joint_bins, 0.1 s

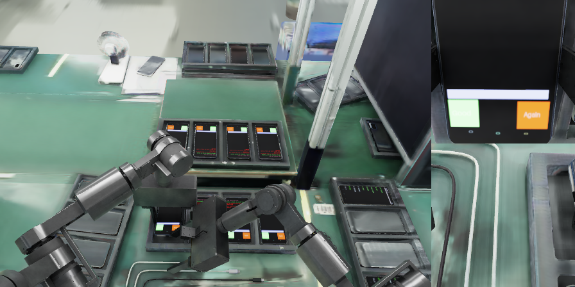R joints 146 -99 -127 -52 61 77 -55, 475 128 55, -1 69 -73, 100 2 1, 94. L joints -137 -99 143 -61 -32 97 -51, 589 155 34, 1 0 -100, 0 -100 0, 74. Camera 23 47 914, 71 -2 -71, 0 -100 3

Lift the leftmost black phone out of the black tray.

128 136 132 115 130 138 132 255 127 128 128 125 126 132 126 168
